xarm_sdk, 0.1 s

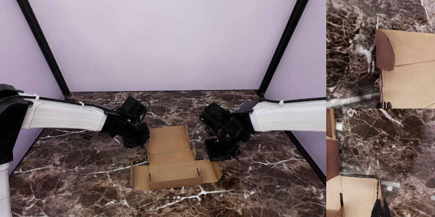R 261 -181 42, 17 6 -98, 16 -99 -4, 4. L 351 76 29, 33 -38 -86, 10 -90 43, 1. Camera -87 1 580, 76 0 -65, 0 -100 -1
right.set_servo_cartesian([260.8, -180.6, 41.9, -177.8, -10.2, 8.7])
right.set_gripper_position(34)
left.set_servo_cartesian([350.6, 76.4, 29.1, 153.5, -15.0, 13.9])
left.set_gripper_position(11)

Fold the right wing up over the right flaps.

right.set_servo_cartesian([258.2, -181.4, 39.1, -178.1, -9.2, 8.8])
right.set_gripper_position(174)
left.set_servo_cartesian([349.8, 80.0, 30.4, 154.0, -14.4, 15.1])
left.set_gripper_position(0)
